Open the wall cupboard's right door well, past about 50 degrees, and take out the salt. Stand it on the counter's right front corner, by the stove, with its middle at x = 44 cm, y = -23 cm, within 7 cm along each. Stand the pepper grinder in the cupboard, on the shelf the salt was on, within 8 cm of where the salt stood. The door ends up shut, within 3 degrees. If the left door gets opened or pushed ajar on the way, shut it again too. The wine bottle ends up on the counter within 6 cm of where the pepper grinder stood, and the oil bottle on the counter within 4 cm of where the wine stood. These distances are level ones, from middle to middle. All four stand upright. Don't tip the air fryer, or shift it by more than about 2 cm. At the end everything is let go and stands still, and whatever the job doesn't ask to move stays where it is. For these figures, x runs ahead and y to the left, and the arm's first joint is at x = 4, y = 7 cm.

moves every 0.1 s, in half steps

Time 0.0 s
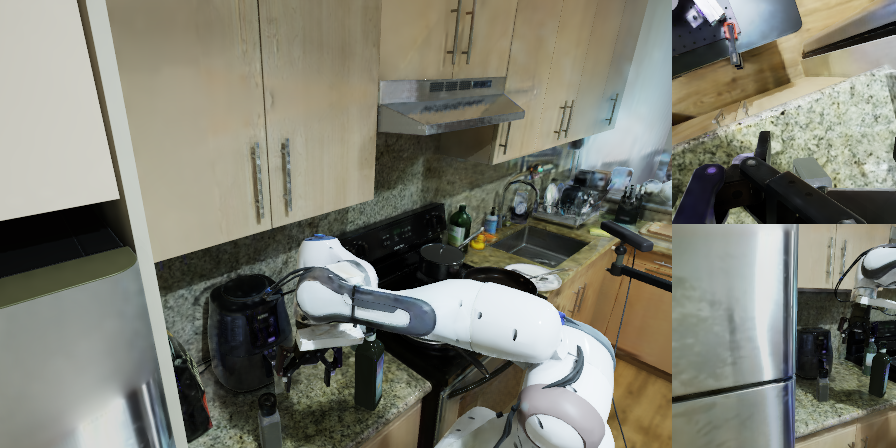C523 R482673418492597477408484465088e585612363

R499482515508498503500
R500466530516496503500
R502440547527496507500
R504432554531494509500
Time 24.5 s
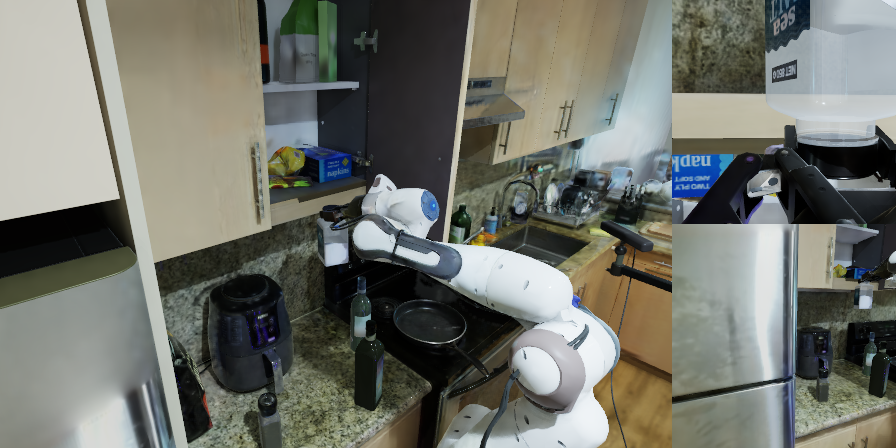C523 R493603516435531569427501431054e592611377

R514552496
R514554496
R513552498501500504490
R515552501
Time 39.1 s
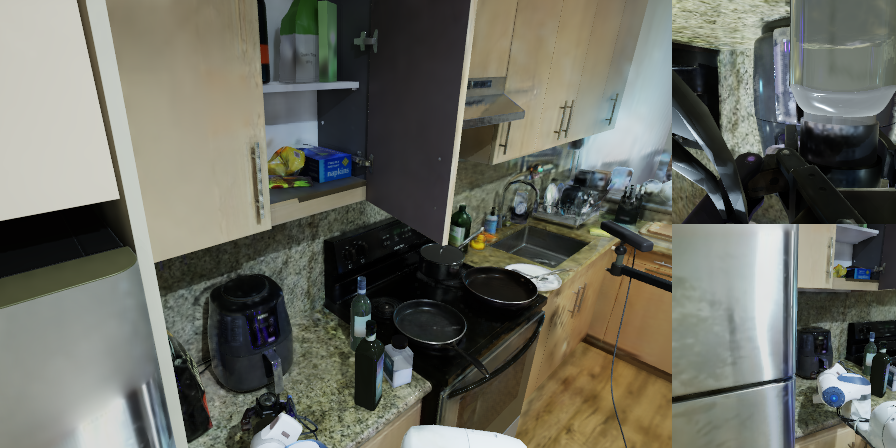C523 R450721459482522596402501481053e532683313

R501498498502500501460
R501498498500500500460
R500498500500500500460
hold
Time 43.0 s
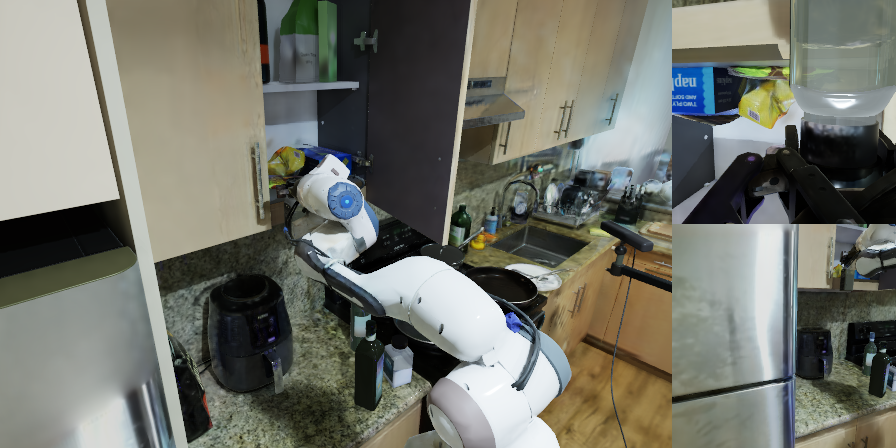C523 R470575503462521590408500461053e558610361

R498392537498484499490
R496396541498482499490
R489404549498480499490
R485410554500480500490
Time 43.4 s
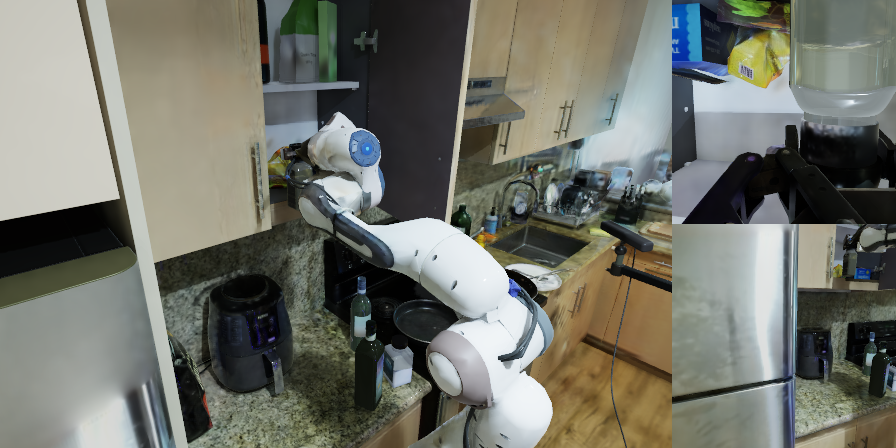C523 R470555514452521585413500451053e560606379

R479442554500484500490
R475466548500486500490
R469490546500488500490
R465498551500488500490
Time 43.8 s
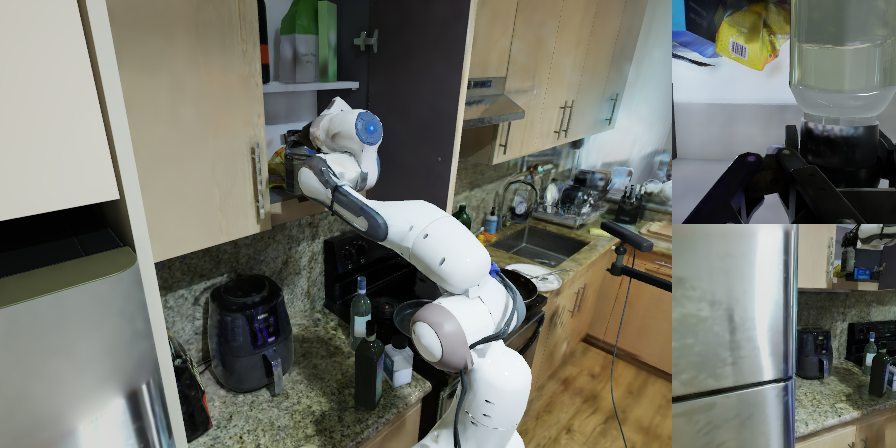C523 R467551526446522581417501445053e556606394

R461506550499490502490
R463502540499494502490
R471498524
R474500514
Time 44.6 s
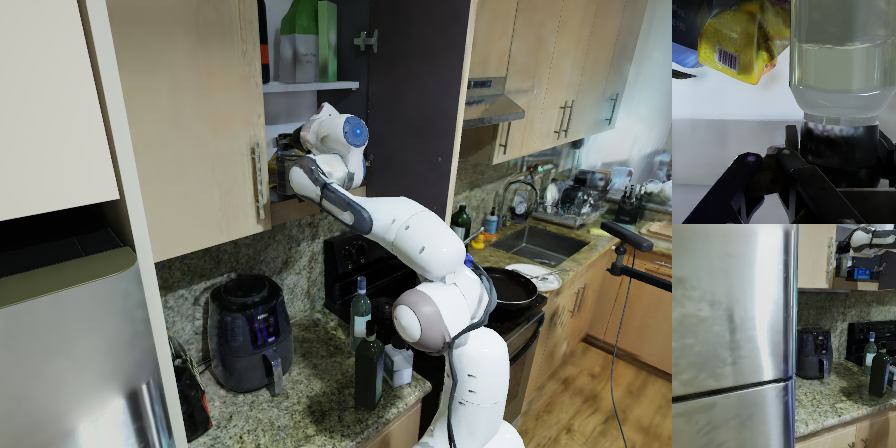C523 R459555539444522580418501442053e550608408

R485502499
R488504498
R491506497
R491506495
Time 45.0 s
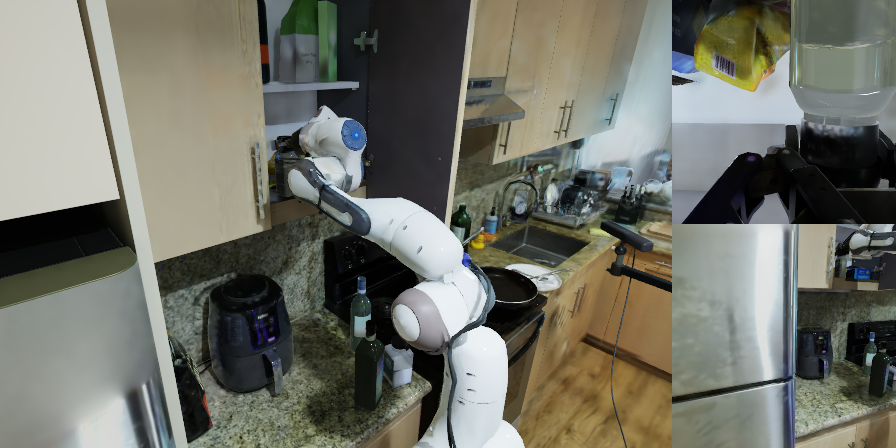C523 R458557540443522579419501442053e550609409

R492502493
R493502491
R493502491
R493502491
R493502491
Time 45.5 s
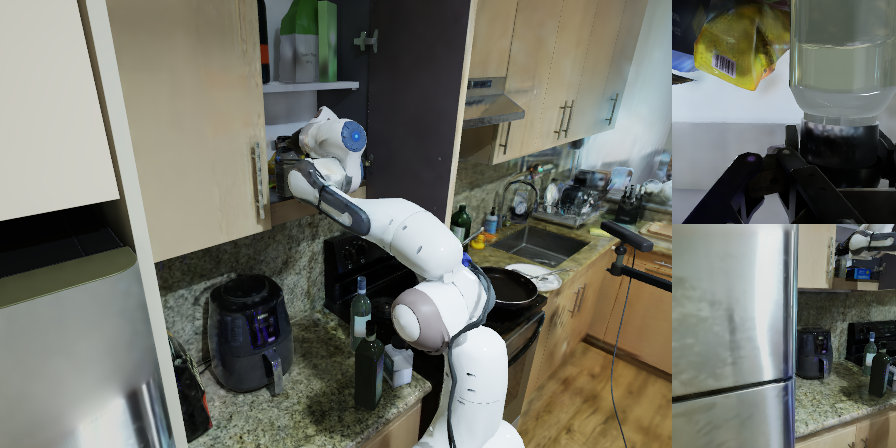C523 R458557540443521580419501442053e550609409

R493502491
R496502494
hold
hold
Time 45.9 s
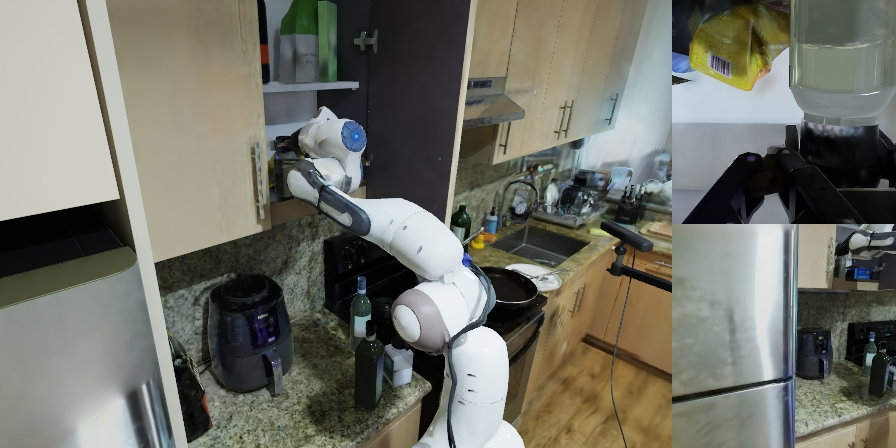C523 R457557540443521579419501441053e550608409

hold
hold
R498502499500500500528
R498502499500500500528
R498502499499500502528
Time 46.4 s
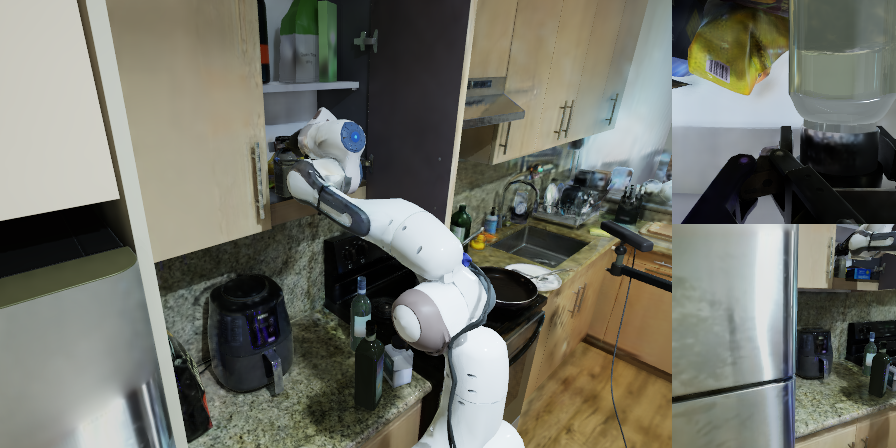C523 R457558540443522579419500441065e550608409

R501494498499500502520
R503492499500500500511
hold
hold
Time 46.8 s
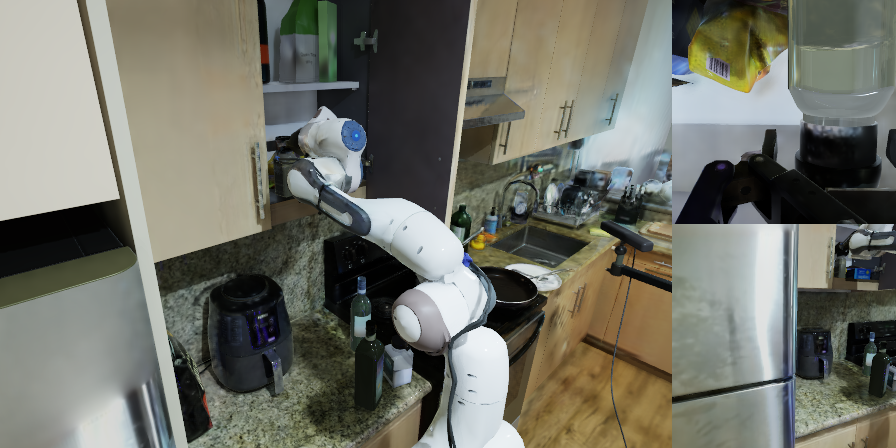C523 R457557539442522579419500441080e550608408

hold
hold
hold
hold
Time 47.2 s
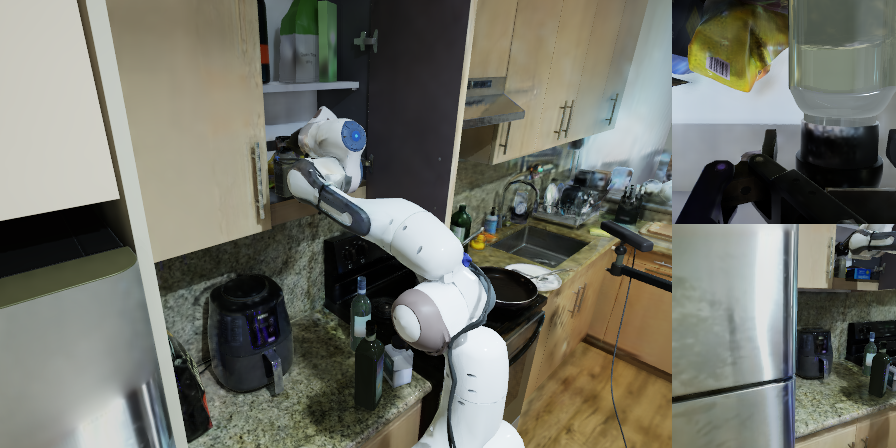C523 R457557539442522579419500441080e550608408

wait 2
R511500487
R520498473
R537500454
R544500446
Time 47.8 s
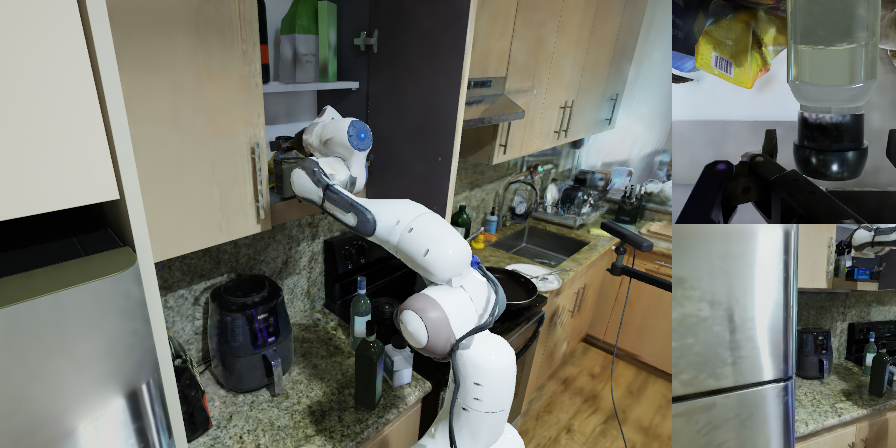C523 R460557535442522579419500441080e552607403

R551506446
R552506448
R556508450
R556508450
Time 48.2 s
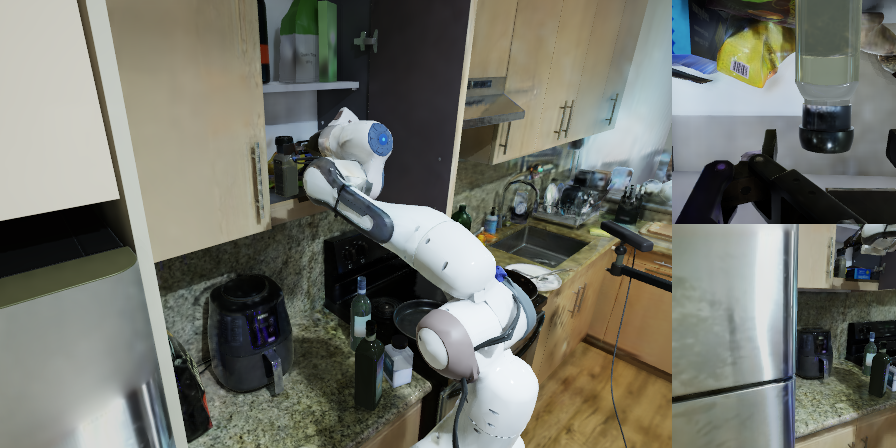C523 R472557523443522579419500441080e559605387

R556510450
R555512451
R557512452
R555512451
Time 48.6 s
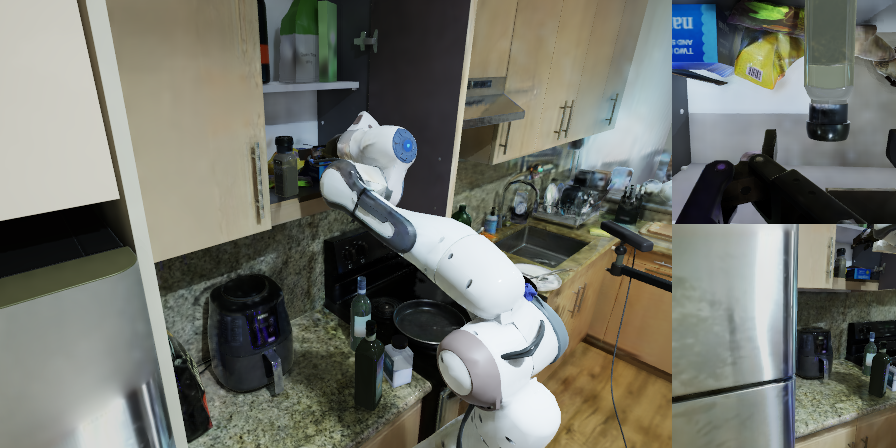C523 R483558513443522579419500441080e565606374

R555512451
R557512452e546516448
R557512452e547518451
R556514454
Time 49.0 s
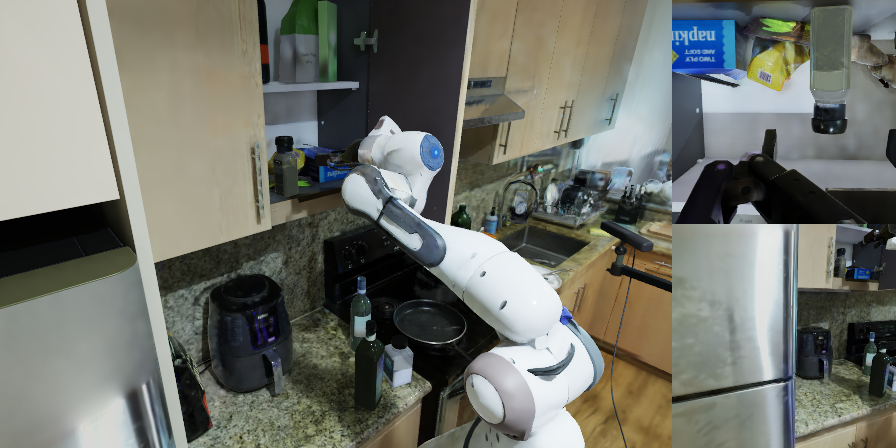C523 R494559504443522579419500441080e573609364

R556514454500500500495
R556512454500500500495
R557512452500498500488
R556512454499498502493
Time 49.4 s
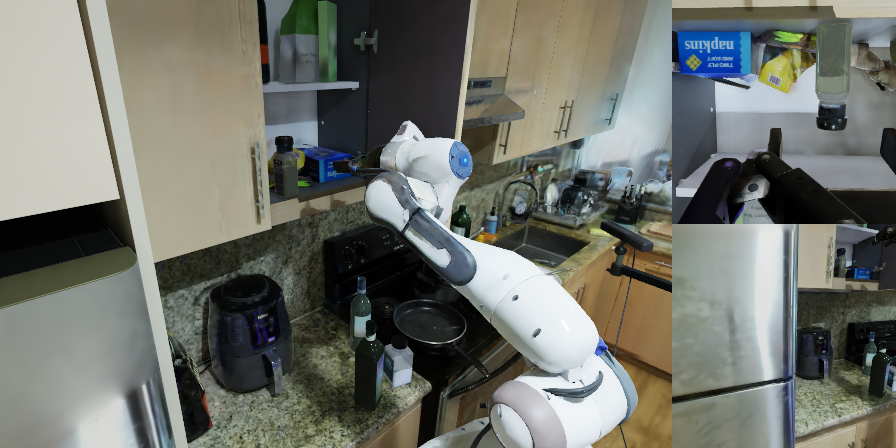C523 R504561495443522579419501441074e579614355

R556514454497498501485
R558516457498498499491
R558514457498494499485
R559514457498492499493
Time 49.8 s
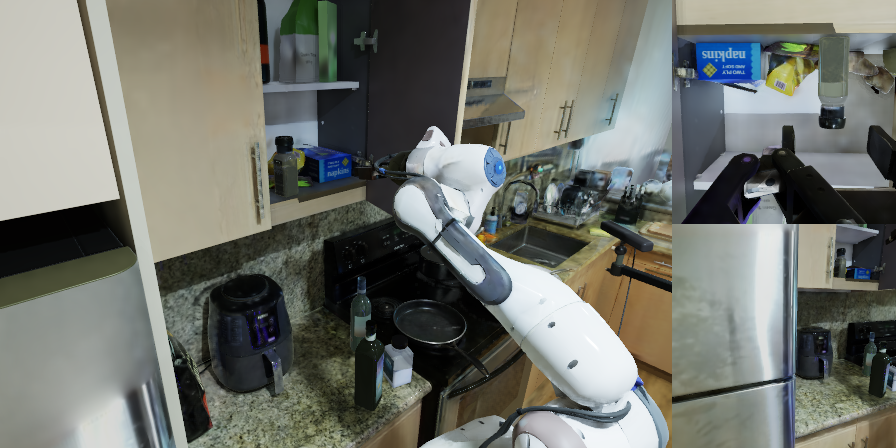C523 R517563485441523578420501439054e586621346

R559514457498490499489
R559512457498490499494
R559514459496490499492
R558512461496488499500
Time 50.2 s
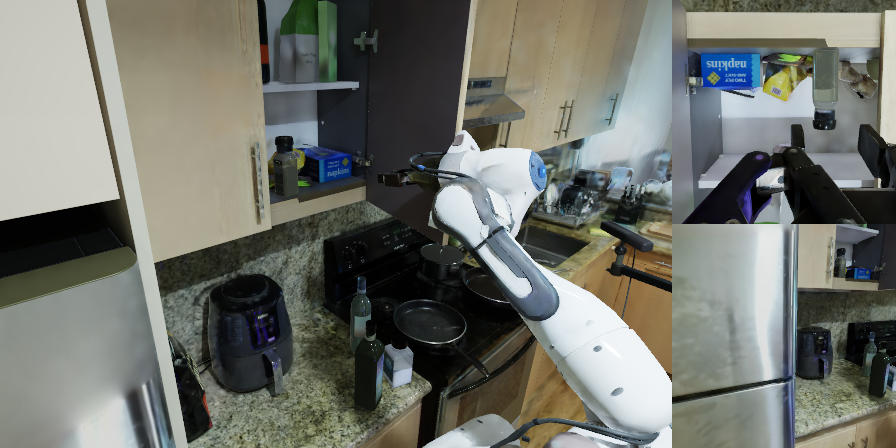C523 R530565477436525573425500434043e594627342

R559512464497488497500
R561512464499486497500
R564514467496486499500
R564514469496486499500
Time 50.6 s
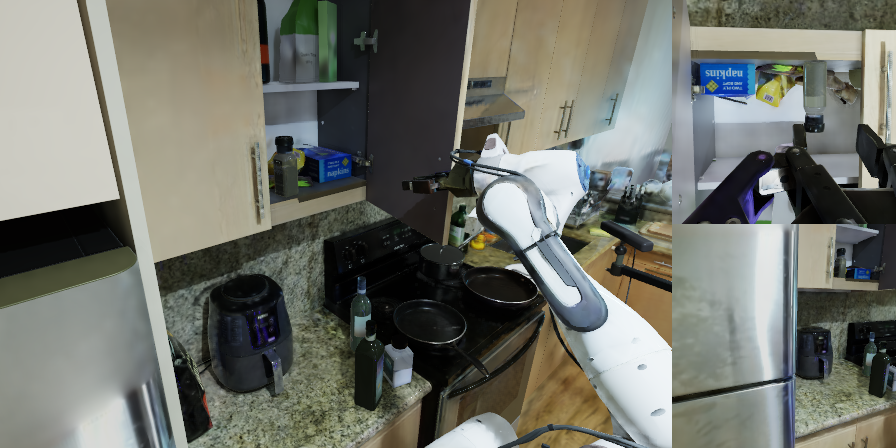C523 R542567470430527566431500428042e601632340

R564514474497486497500
R565514478499484497500
R568516488497482497500e548518525
R570516493497480497500
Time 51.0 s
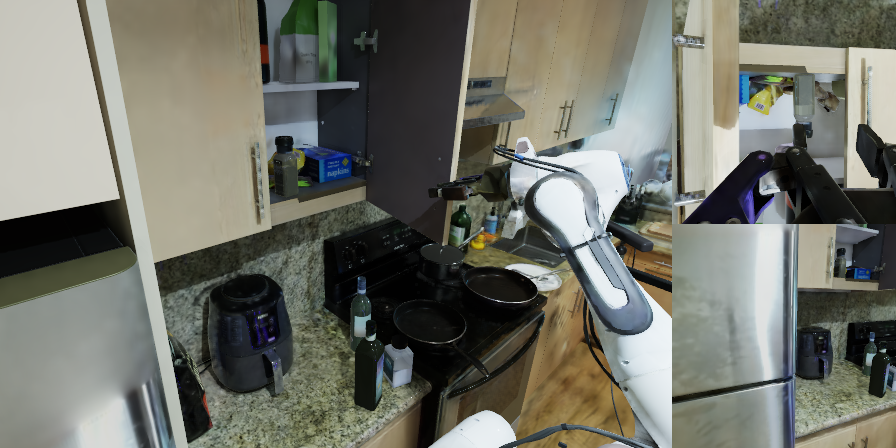C523 R556570466424530558439500420042e609636343

R566514504497480497500
R566516510497480497500
R564518522497480497500
R561516532497480497500
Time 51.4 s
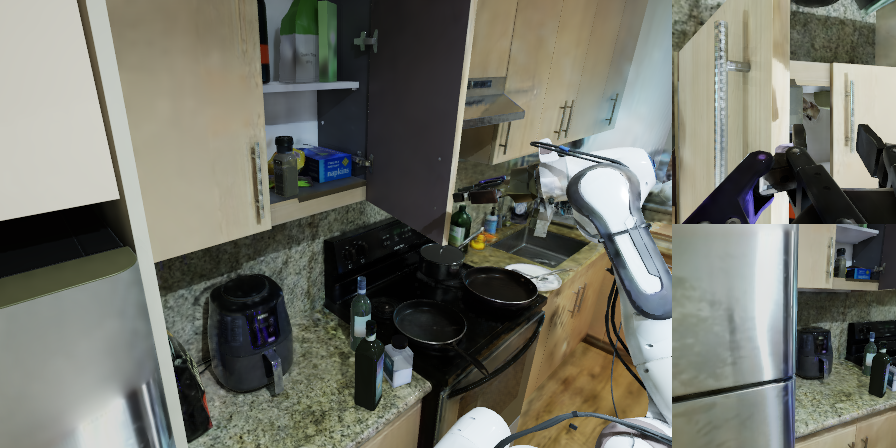C523 R570574469418533546451500413042e617636353

R556516541499478497500
R553516542499478496500
R549516547498478495500
R545516552497480497500
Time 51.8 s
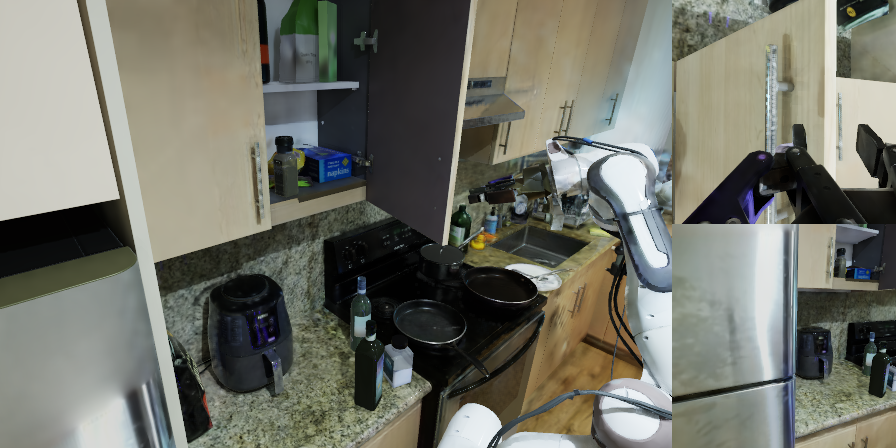C523 R580577478413535533465500406042e623634368

R533514556499480497500
R526514553499482497500
R504510544499486497500
R487506536499490497500
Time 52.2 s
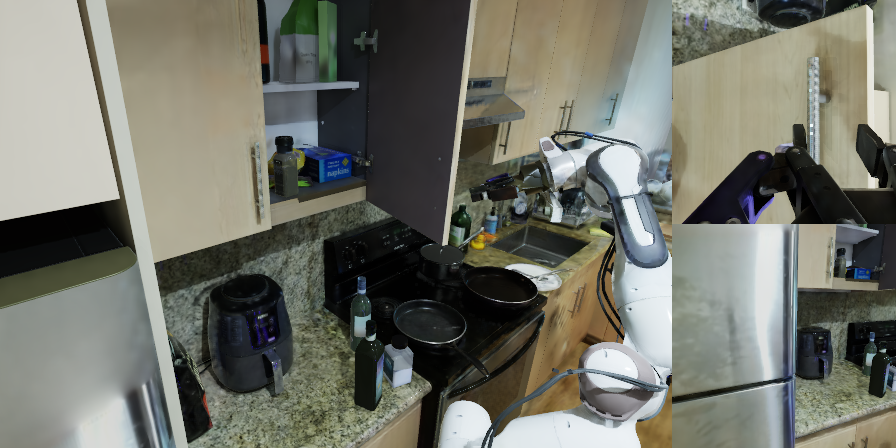C523 R583580489410537523476500403042e624632384

R471506522
R472504514
R473502510
R477502507
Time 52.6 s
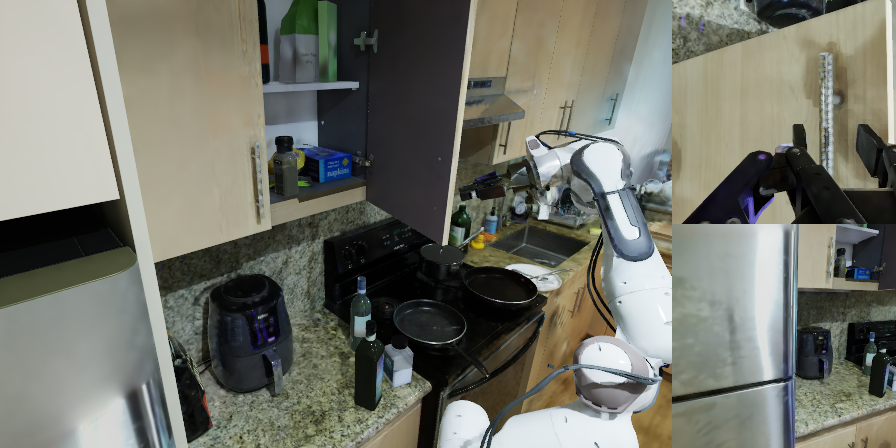C523 R577580492410538521477500403042e623631387

R483502505499498502500
R489502502
R489502502
R485500505
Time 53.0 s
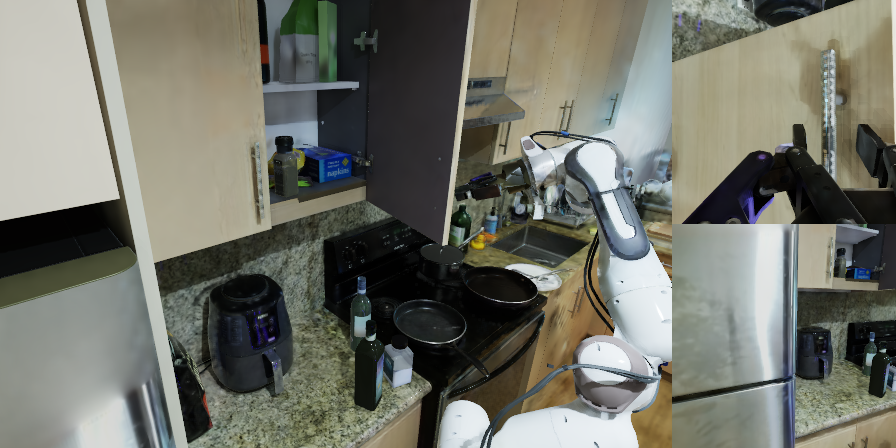C523 R575581492410538521478500403042e623630387

R483500505
R483500505
R489500502
R496500501
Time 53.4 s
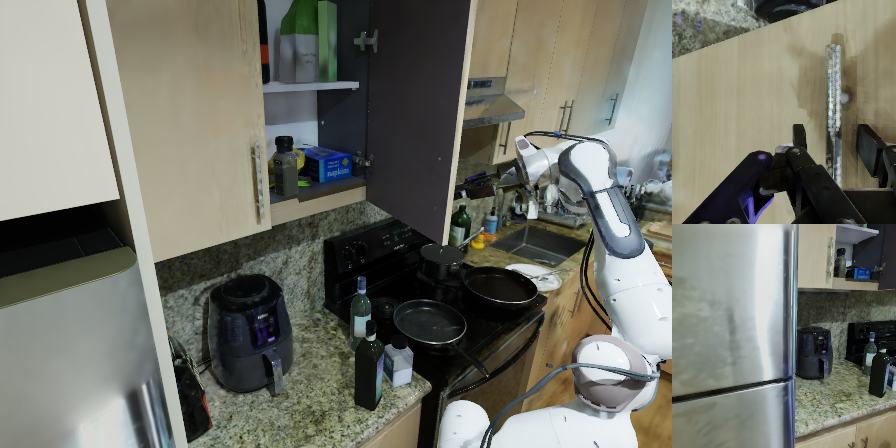C523 R572580493410538521478500403042e623630387

hold
hold
hold
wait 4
R491500497
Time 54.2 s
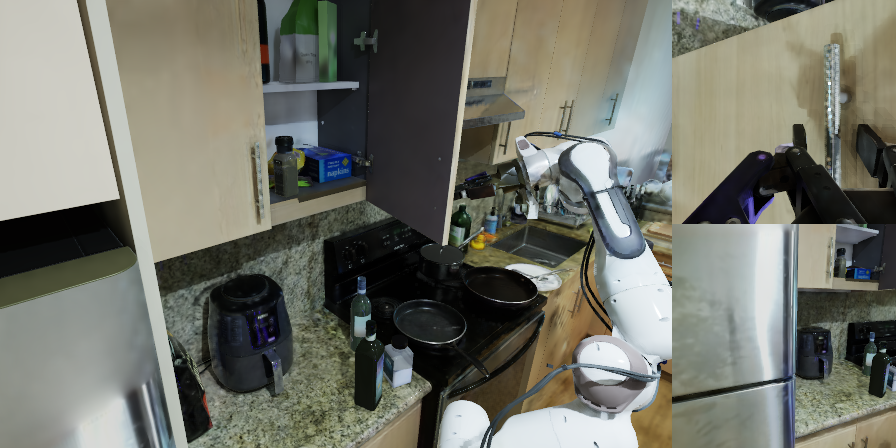C523 R572580493410537520478500403042e623630386

R483500494500502500500
R470500489501504498500
R465500486500506500500
R452500479500508500500
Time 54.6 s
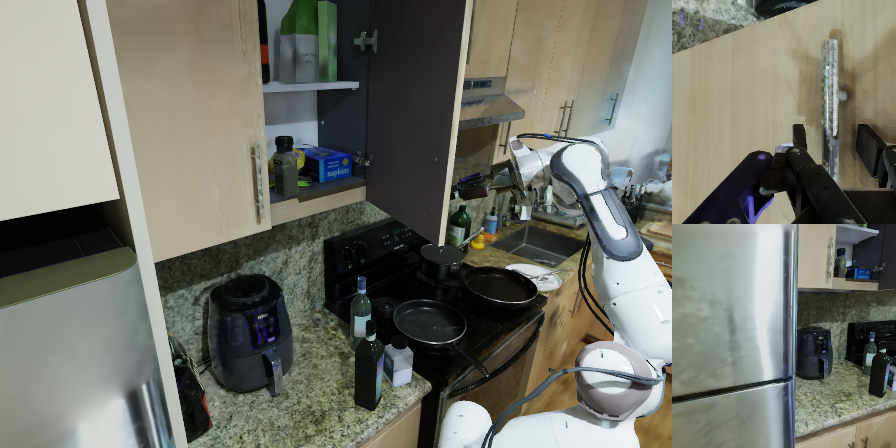C523 R566580491410538523475500403042e622630382

R444500478500508500500
R438502476500510500500
R434502477500510500500
R431502478501510503500
